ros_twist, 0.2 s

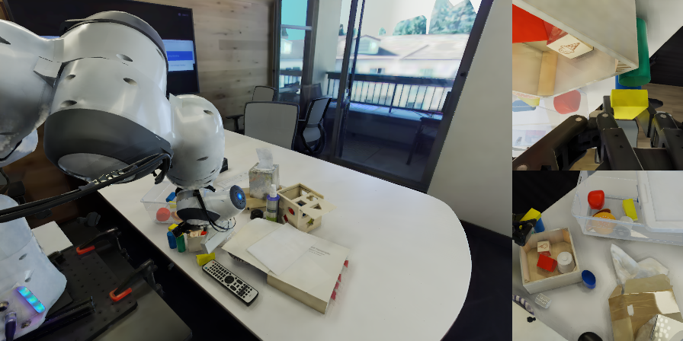R 402 69 85, -12 77 -63, -99 -15 0, 29. Camera 35 -595 647, 70 58 -43, 64 -77 -1

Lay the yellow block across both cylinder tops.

twist: {linear: {x: 0.000, y: 0.000, z: 0.000}, angular: {x: 0.00, y: 0.00, z: 0.00}}
gripper: {position: 0.000}
